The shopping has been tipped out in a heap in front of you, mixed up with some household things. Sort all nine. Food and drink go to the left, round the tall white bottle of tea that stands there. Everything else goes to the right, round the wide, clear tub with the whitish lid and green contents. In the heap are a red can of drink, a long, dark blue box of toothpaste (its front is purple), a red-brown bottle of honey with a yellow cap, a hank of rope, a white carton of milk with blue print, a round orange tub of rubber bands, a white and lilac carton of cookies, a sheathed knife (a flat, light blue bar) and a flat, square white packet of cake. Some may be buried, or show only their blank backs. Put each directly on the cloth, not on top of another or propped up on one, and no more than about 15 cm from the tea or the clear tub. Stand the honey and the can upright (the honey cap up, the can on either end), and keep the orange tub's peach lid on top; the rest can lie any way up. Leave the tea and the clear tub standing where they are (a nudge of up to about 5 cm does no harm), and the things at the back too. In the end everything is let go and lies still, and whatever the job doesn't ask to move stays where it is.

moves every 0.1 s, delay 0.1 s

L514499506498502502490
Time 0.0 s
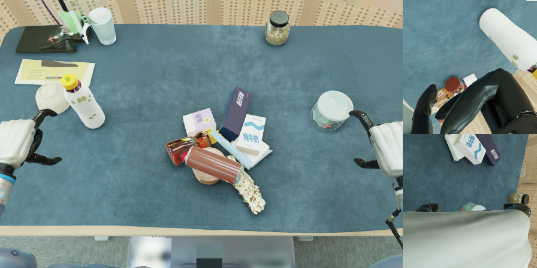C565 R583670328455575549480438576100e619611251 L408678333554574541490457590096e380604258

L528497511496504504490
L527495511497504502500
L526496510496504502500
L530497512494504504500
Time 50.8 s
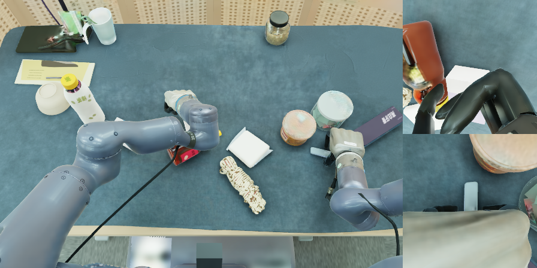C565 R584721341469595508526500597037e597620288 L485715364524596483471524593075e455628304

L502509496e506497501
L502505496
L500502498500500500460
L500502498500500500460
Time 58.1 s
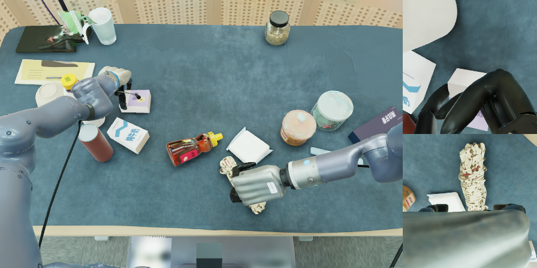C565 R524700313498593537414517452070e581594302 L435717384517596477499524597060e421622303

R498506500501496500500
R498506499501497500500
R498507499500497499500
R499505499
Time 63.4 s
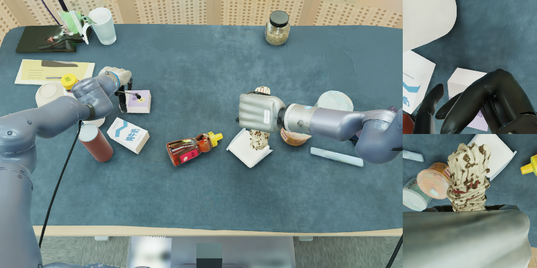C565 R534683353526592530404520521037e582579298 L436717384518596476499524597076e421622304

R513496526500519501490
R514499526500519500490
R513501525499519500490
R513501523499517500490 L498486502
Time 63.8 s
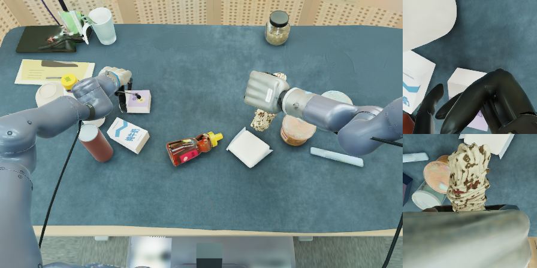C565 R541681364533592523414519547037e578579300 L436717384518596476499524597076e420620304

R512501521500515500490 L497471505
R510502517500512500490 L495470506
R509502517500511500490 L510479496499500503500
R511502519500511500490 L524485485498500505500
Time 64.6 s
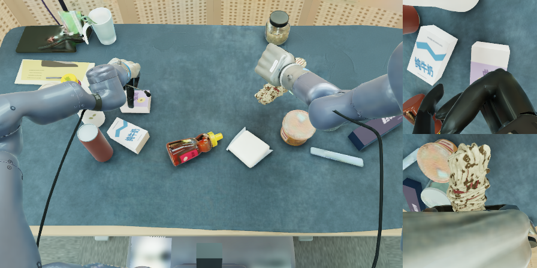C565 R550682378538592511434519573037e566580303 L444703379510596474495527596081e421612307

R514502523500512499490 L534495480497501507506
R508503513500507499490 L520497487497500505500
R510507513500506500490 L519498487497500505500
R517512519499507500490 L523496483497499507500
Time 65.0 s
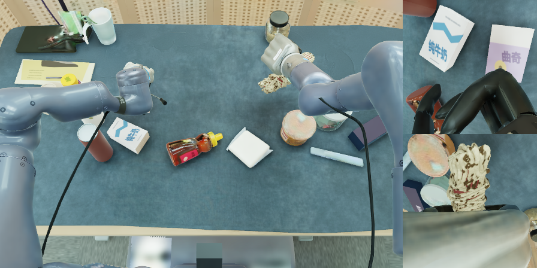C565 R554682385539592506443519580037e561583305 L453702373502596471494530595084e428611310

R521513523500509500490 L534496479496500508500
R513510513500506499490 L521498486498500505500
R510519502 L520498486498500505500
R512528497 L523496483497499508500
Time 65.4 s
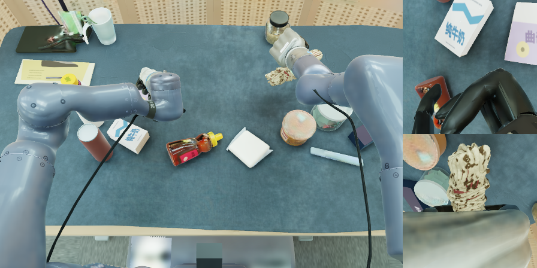C565 R560687392540592503451518585037e560591306 L463699366493594467489532594084e441610311

R515534494 L534497479496500507500
R508521497 L520498486497500504500
R505522497 L519498486498500505500
R504528497 L523497483498499507500
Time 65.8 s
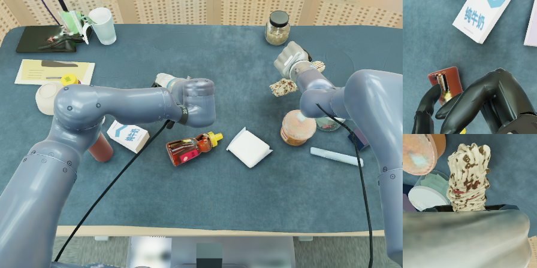C565 R565696390540592503451519585037e563599307 L472698360486592464487534593084e453611310

R505534492 L530499480497500506500
R503524494 L520499485497499504500
R501518498 L514504488498499503500
R499516500 L510507489499499503500
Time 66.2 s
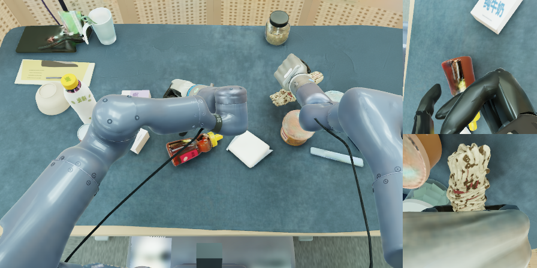C565 R566707388540592503451519585037e564609306 L481697353479590461483536592084e466612306

R499517499 L509508488498500503500
R499514499 L507506490
R500511499 L506505492
R500509499 L505504494499500501500
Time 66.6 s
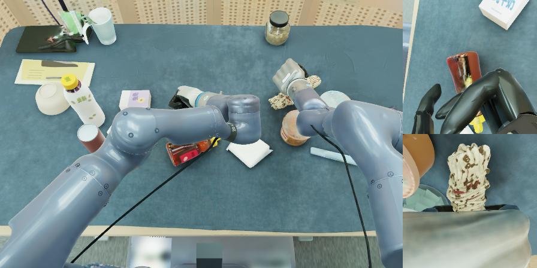C565 R566712388540592503451519585037e564615304 L484700350476588460482537591084e473614303

R500509498 L504504494e513502492
R499509499 L505504494499499501500
R499509499 L504504495
R499507499 L504503496500500501500
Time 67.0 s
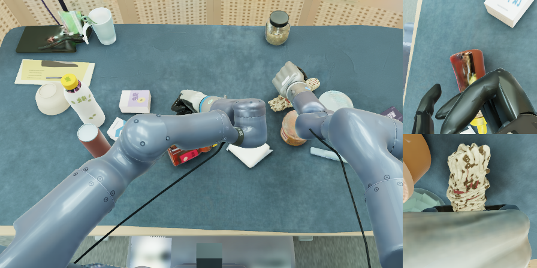C565 R566716388540592503451519585037e564619303 L486701348475588459480537591084e476615300

R500504498499500501538 L502503496
R500502499499500501538 L501501498
R501500500500500500526
R500501500500500500507
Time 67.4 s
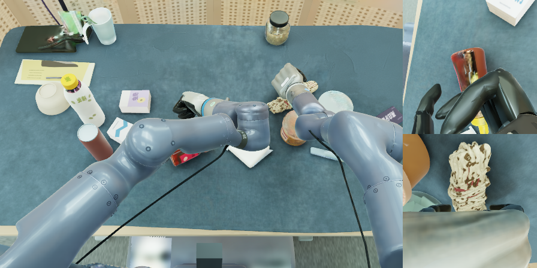C565 R566717388539592502451519585061e564620303 L486701347474587459481537591084e478616299

hold
hold
R500502498
hold
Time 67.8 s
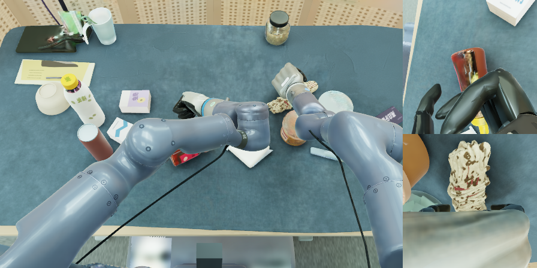C565 R566717388539592502451519585063e564620303 L486701347474587459481537591084e478616299

hold
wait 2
L497514495
L495528491
L494532489
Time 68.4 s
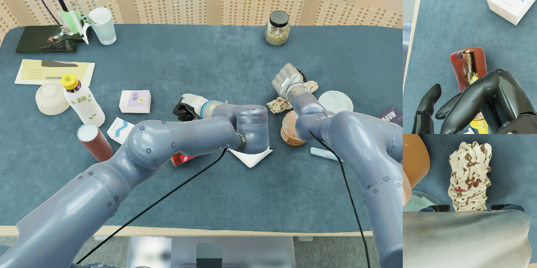C565 R566717388539592502451519585063e564620303 L485707345474587459481537591084e478618298

L494527491
L495519494
L496512496
L498505499500500500460
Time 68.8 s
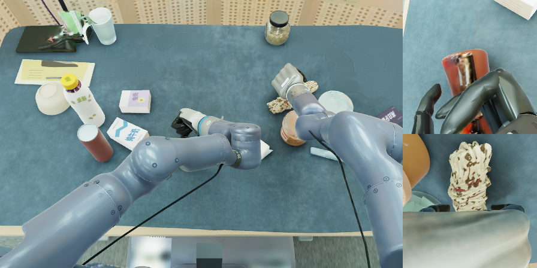C565 R566717388539592502451519585063e564620303 L484715342474587459481537591084e478624295

L498502500500500500460
L499501500500500500460
L499501501500500500460
L499501501500500500460
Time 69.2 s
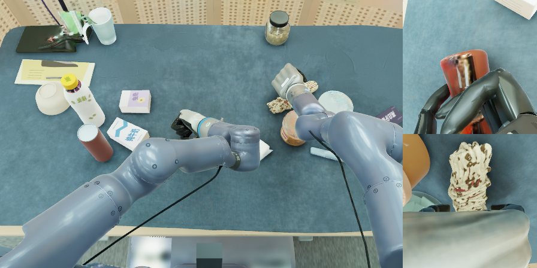C565 R566717388539592502451519585063e564620303 L484715342474587459481537591059e478624295

L499501500500500500460
L500491500
L500481500
L498469503
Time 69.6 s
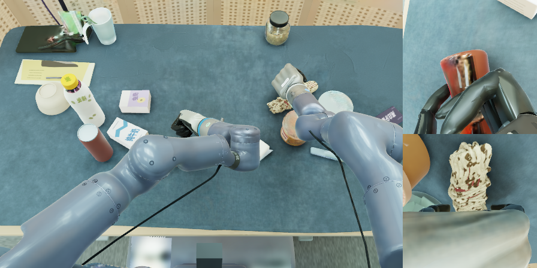C565 R566717388539592502451519585063e564620303 L484713341475587458481539590059e476621298

L496461505
L497474505
L498490504
L499498501
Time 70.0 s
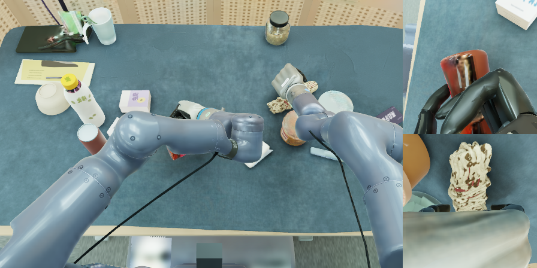C565 R566717388539592502451519585063e564620303 L484704341474587458481538591059e473616302

L498498502
L498498502
L498497502e503495500
L499497502e503495500
L500498503
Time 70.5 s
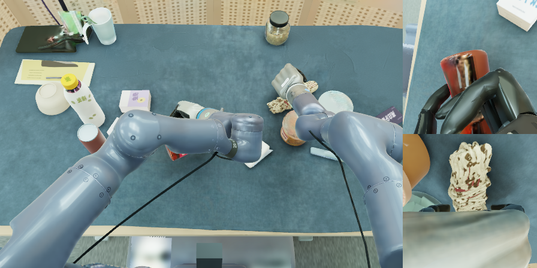C565 R566717388539592502451519585063e564620303 L483703342474587458481538591059e473615302

hold
hold
hold
hold
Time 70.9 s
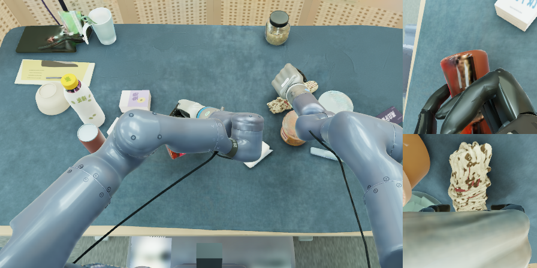C565 R566717388539592502451519585063e564620303 L483703342474587459481537591059e473614303

hold
R494481500 L495481501503498498490
R488462499 L490462502505496496490
R491448504 L483448504507496496490
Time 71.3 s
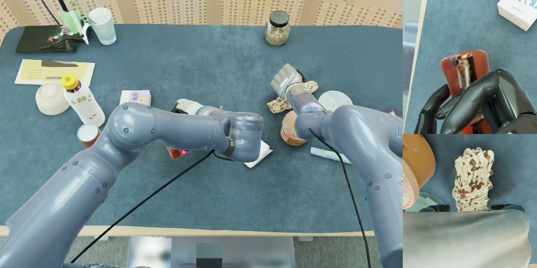C565 R563710387539592501450520584063e563612305 L482696342478589461480535591059e468609306

R496448503 L483446504509495495490
R499469502 L485453502508496496490
R500489503 L488461502507497496490
L490465501506497496490
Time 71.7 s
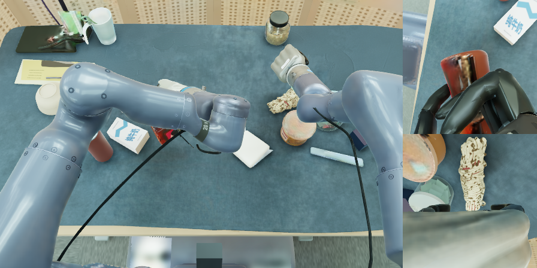C565 R562697388539592502451519585063e562598307 L477677343488595471476526594059e457596311

L493478501503498498490
L492478501504497497490
L491471500506496495490
L488463503508495496490
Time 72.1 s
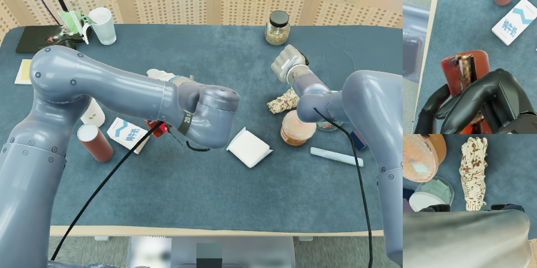C565 R562697388539592502451519585064e562598307 L474668344493597476474522594059e452590312

L493478501505497497490
L489480501505498497490
L483475502506497495490
L478468504508495495490
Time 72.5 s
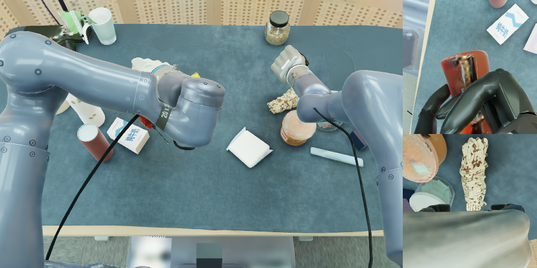C565 R562697388539592502451519585064e562598307 L469656345501599486470514594059e444583311

L486481502505497497490
L482487503505497497490
L474486504507496495490e472482490
L467482506509495495490e466479486
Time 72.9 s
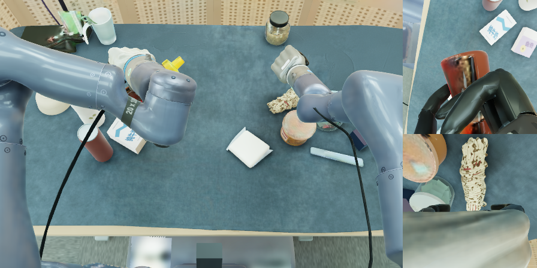C565 R562697388539592502451519585064e562598307 L462649346507599493466509594059e436578310

L479489503505497497490
L478496503505497496490
L472498505508496494490
L462496505508495495490
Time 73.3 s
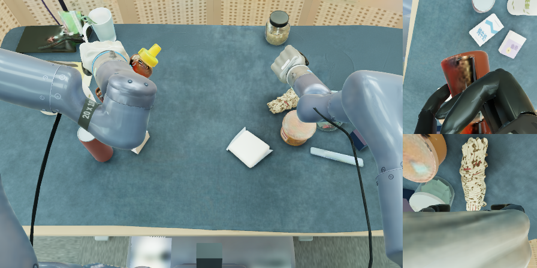C565 R562697388539592502451519585064e562598307 L450646348516599505460502592059e423574305

L478497503505498497490
L478498504506497497490
L472499506508496494490
L461499505509494495490
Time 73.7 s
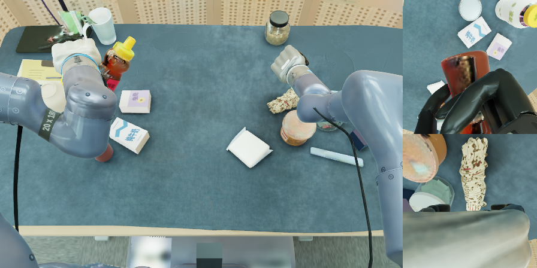C565 R562697388539592502451519585064e562598307 L441645350521597513456497590059e413573300

L477499503506497497490
L478500503505497497490
L472499506508496494490
L462499505509495494490
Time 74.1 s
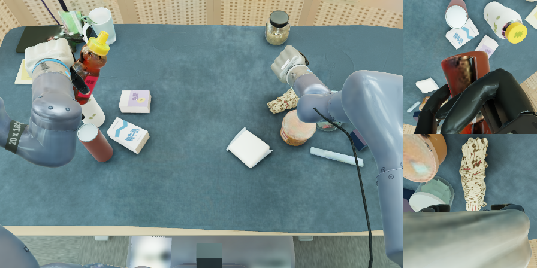C565 R562697388539592502451519585064e562598307 L427645353527593526449491586059e402573292

L477499503506497497490
L477500503505497497490
L472500506508496494490
L461500504509494495490
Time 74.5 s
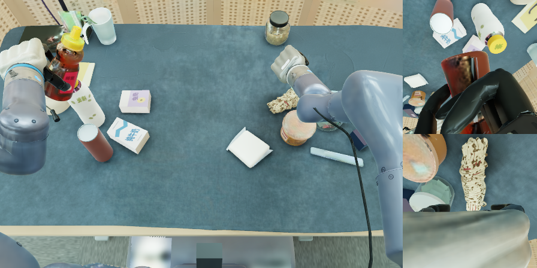C565 R562697388539592502451519585064e562598307 L418645355532588535445488583059e394574284

L476500503505497497490
L478505503505497497490
L474508506509496495490
L464513504508495495490
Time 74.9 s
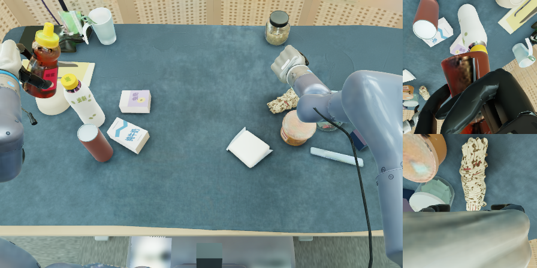C565 R562697388539592502451519585064e562598307 L407646357536582545439484578059e389576276

L479509502505497497490e494507489
L483514502505497497490
L483521505508497495490
L475528503508495494490
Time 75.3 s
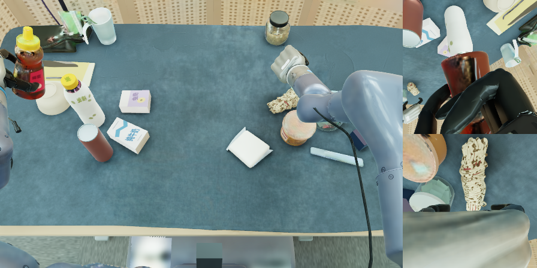C565 R562697388539592502451519585064e562598307 L397652359538575555434480573059e385583271

L485518501504497497490
L491520501504497497490
L492526504508497495490
L487536500507495495490
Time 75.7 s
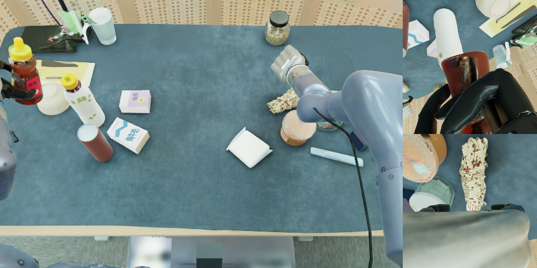C565 R562697388539592502451519585064e562598307 L390663360540566564428479566059e382596268

L492522500504497497490
L495521501504498497490
L492526503507497496490
L490537500507496495490
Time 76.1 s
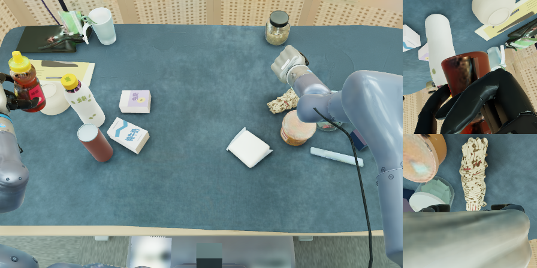C565 R562697388539592502451519585064e562598307 L386674361540558571424478561059e383610266

L494523500504497497490
L496522500503498498490
L493527503506497496490
L491537500506496496490
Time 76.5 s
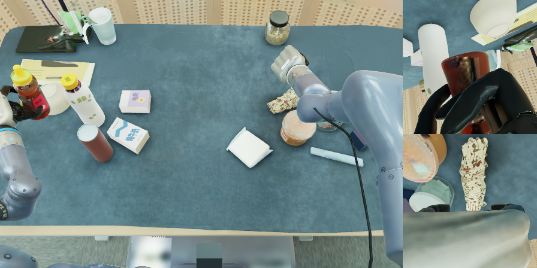C565 R562697388539592502451519585064e562598307 L384683361540552576421478557059e386620265

L495523500504497498490
L497523500503498498490
L496527502505498497490
L495533500504497497490
